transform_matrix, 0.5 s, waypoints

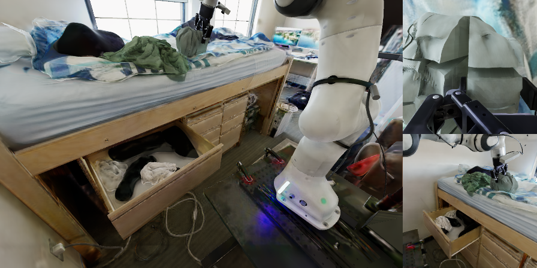R 770 -33 61, 38 0 -93, -93 0 -38, 67. Camera -116 531 171, 66 -46 -59, -54 -84 5
matrix: 0.004 -0.926 0.377 0.770 -1.000 -0.004 0.001 -0.033 0.000 -0.377 -0.926 0.061; gripper: 0.067

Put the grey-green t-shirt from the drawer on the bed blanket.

matrix: 0.004 -0.927 0.376 0.737 -1.000 -0.004 0.000 -0.034 0.001 -0.376 -0.927 0.118
